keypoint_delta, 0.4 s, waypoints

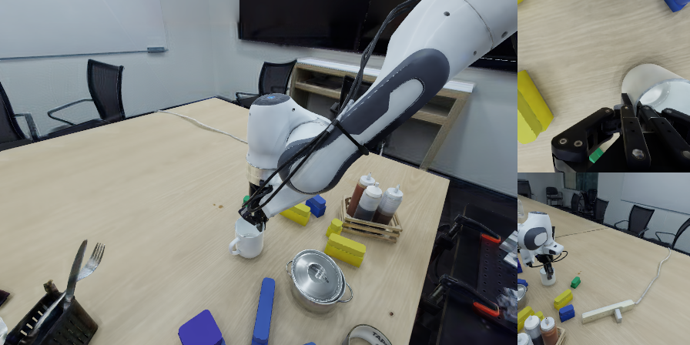R 28 465 418, 0 100 0, -83 0 -55, 6. Camera 534, 3 57 82, 100 -5 0

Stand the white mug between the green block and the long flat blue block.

R500504499497500498504500503
